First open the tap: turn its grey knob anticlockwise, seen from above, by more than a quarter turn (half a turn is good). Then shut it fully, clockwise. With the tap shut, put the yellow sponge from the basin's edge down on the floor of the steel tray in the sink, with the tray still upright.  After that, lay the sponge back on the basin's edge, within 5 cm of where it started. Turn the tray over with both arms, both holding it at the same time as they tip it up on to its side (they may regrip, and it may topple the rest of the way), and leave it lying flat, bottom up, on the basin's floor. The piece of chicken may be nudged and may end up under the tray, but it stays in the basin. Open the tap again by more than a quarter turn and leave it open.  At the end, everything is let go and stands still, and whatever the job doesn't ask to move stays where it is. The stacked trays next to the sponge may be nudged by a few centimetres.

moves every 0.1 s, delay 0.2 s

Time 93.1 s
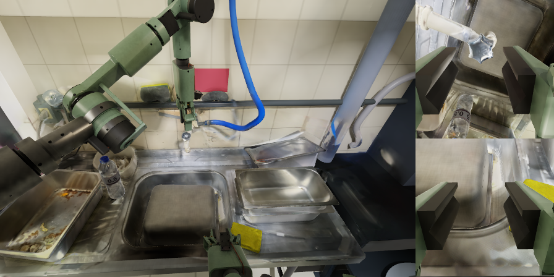C537 R512664333495558581600500507036e584650266 L482596389499600501536502407036e440550337 E500537

hold
hold
hold
hold
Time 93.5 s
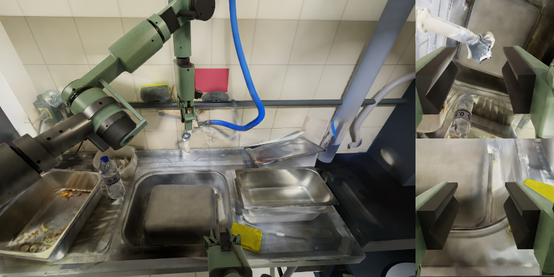C537 R512664333495558581600500507036e584650266 L483595389500600500534500406036e441548336 E500537

L499506500500499500509
L499512499500499500509
L500514500500500499507
L500515500
L499515500500499500500
L499514500
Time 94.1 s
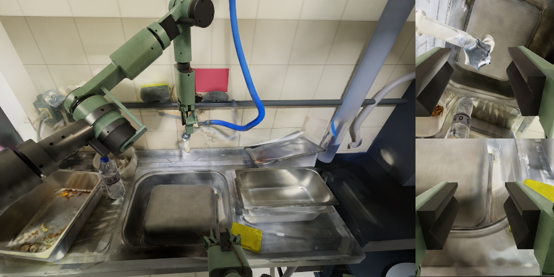C537 R512664333495558581600500507036e584650266 L483600389501600501534501406043e440553337 E500537

L499514500
L499513500e491507503
L499507500500499500495e492502503
L499501500500499500495
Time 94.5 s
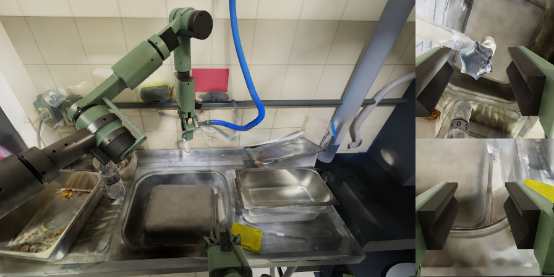C537 R512664333495558581600500507036e584650266 L483606389500600501535501406043e438557338 E500537

L500500500500500500495
L500500500500500500490
L500500500500500500490
L500500500500500500490
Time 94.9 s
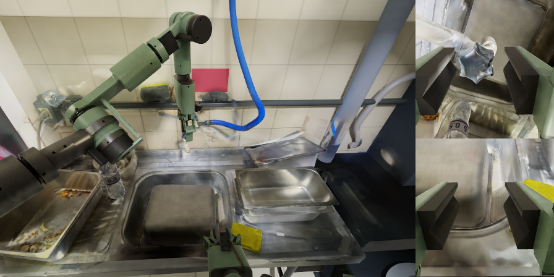C537 R512664333495558581600500507036e584650266 L483606389500600501536501407036e437558338 E500537

L500500500500500500490
L500500500500500500495
L500500500500500500490
L500500500500500500490
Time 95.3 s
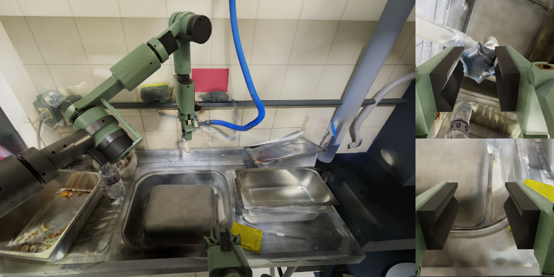C537 R512664333495558581600500507036e584650266 L483606389500600501536501407023e437558338 E500537

L500500500500500500495
L500500500500500500495
L500500500500477500495
L500500500500454500505
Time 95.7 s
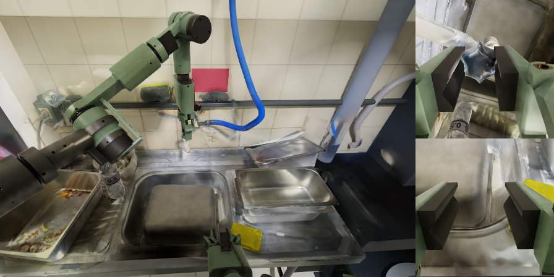C537 R512664333495558581600500507036e584650266 L483606389500600501536501407023e437558338 E500537

L500500500500450500500
L500500500500450500500
L500500500500450500500
L501500500500450500500
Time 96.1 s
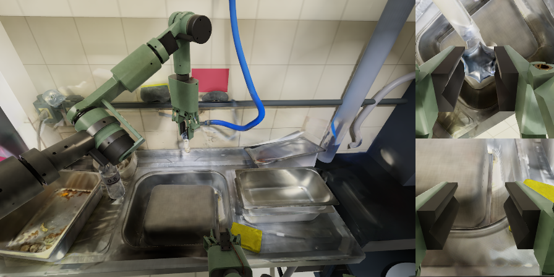C537 R512664333495558581600500507036e584650266 L482606390500600502591501458023e438559338 E500537

L501500499500450500500e498498501
L501500499500450500500e497498502
L500500500500450500500
L501500500500451499500
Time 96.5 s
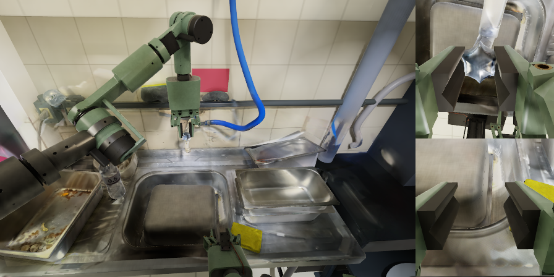C537 R512664333495558581600500507036e584650266 L482606390499600501593500537023e438559338 E500537

L501500499500451499500
L500500499500450500500
L501500500500450500500
L501500500500450500500
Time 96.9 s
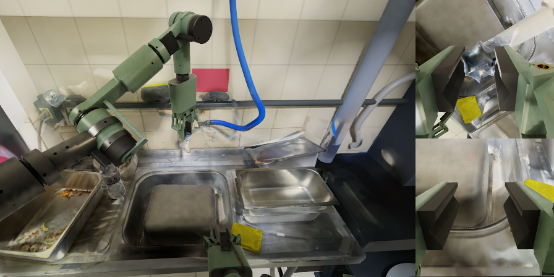C537 R512664333495558581600500507036e584650266 L481606389499600501538500592023e439559337 E500537

L501500500500474500523
L502500500500497499523e496498502
L501500500500500500518e495498502
L500501500500500500505
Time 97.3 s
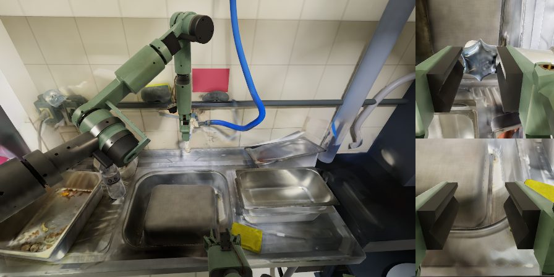C537 R512664333495558581600500507036e584650266 L483606388500600500497500600041e440559337 E500537

hold
hold
hold
L500494500
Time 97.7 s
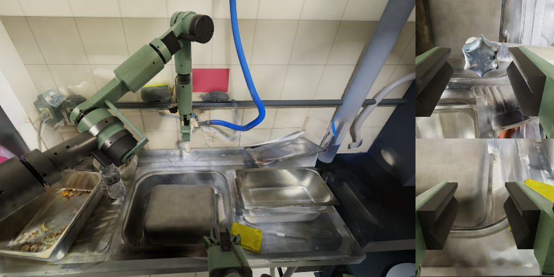C537 R512664333495558581600500507036e584650266 L482606389500600500496500600044e440558337 E500537

L500488500
L500486500
L500485500
L500486500
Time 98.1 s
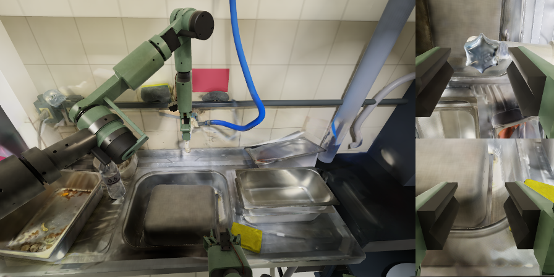C537 R512664333495558581600500507036e584650266 L483604389500600500496500600044e440557337 E500537

L500486500
L500485500
L500486500e498482500
L500493501e497489501
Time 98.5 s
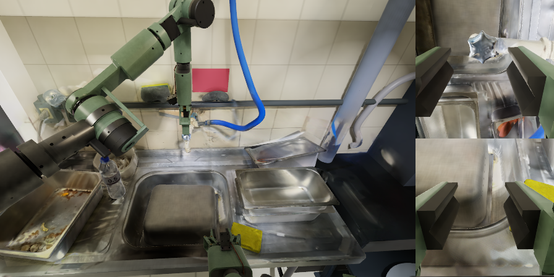C537 R512664333495558581600500507036e584650266 L482597389500600500496500600044e440551337 E500537

hold
hold
hold
hold
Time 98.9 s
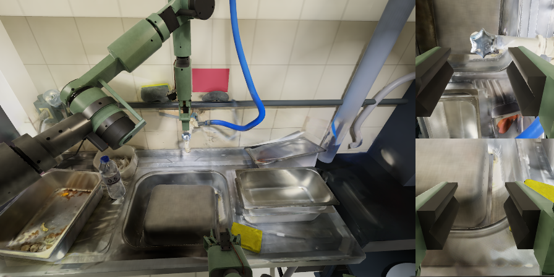C537 R512664333495558581600500507036e584650266 L483595389500600500496500600044e440547337 E500537

hold
hold
hold
hold
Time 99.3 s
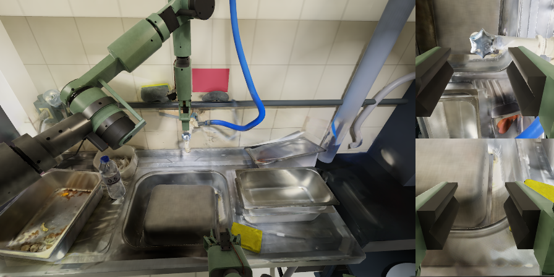C537 R512664333495558581600500507036e584650266 L482595389500600500496500600044e440547337 E500537

hold
hold
hold
hold
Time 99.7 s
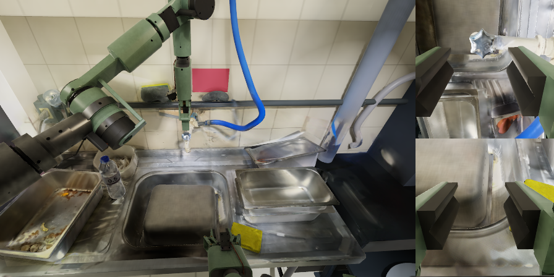C537 R512664333495558581600500507036e584650266 L482595389500600500496500600044e440547337 E500537

hold
hold
hold
hold
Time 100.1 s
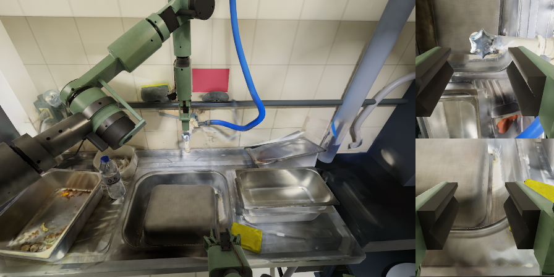C537 R512664333495558581600500507036e584650266 L482595389500600500496500600044e440547337 E500537

done
